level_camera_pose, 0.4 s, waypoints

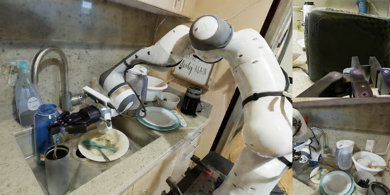R -246 355 440, -57 -3 -82, -82 -3 57, 17. Camera 652, 7 40 91, 99 -17 0
R439589360443497418418497557017

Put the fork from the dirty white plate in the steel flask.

R438609361445498417417500555000
